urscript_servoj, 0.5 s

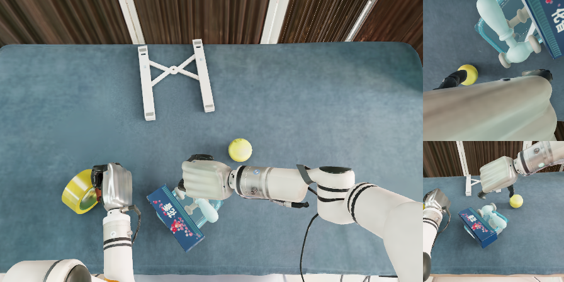R joints 83 -76 -11 -69 -111 46 -14, 444 -36 143, 30 -8 -95, 4 100 -7, 85, tips 3 86 132, -1 155 139, -16 90 98, -25 93 73, -49 92 72. L joints -83 -118 20 -70 -14 95 81, 464 239 66, 36 72 -59, 93 -27 24, 38, tips -25 88 123, -16 121 153, 4 76 101, 21 83 94, 39 86 86. Camera 224 -33 866, 40 -2 -92, -3 -100 1
servoj([1.4540, -1.3280, -0.1998, -1.2099, -1.9395, 0.8067, -0.2466]) # right
rq_move(29) # right
set_thumb([0.003, 0.086, 0.132]) # right
set_index([-0.001, 0.155, 0.139]) # right
set_middle([-0.016, 0.090, 0.098]) # right
set_ring([-0.025, 0.093, 0.073]) # right
set_little([-0.049, 0.092, 0.072]) # right
servoj([-1.4440, -2.0610, 0.3467, -1.2302, -0.2397, 1.6587, 1.4191]) # left
rq_move(155) # left
set_thumb([-0.025, 0.088, 0.123]) # left
set_index([-0.016, 0.121, 0.153]) # left
set_middle([0.004, 0.076, 0.101]) # left
set_ring([0.021, 0.083, 0.094]) # left
set_little([0.039, 0.086, 0.086]) # left

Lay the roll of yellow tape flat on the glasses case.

servoj([1.3808, -1.3336, -0.1327, -1.1932, -1.7193, 0.6450, -0.1818]) # right
rq_move(10) # right
set_thumb([0.003, 0.087, 0.132]) # right
set_index([-0.001, 0.154, 0.139]) # right
servoj([-1.3954, -2.0517, 0.3178, -1.1968, -0.1820, 1.6460, 1.4607]) # left
rq_move(255) # left
set_thumb([-0.025, 0.093, 0.114]) # left
set_index([-0.015, 0.111, 0.150]) # left
